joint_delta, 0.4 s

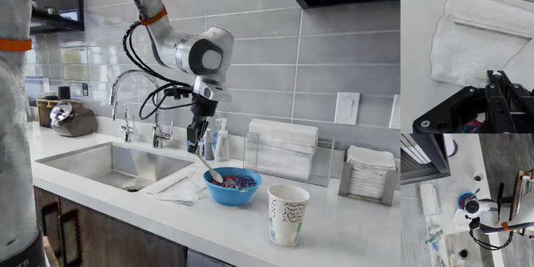R joints -6 9 23 -127 13 132 66, 493 199 141, -13 19 -97, 85 53 0, 8. Camera 12 -418 358, 62 75 -21, 77 -63 3

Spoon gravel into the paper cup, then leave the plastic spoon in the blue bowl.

R442547489612583351388492
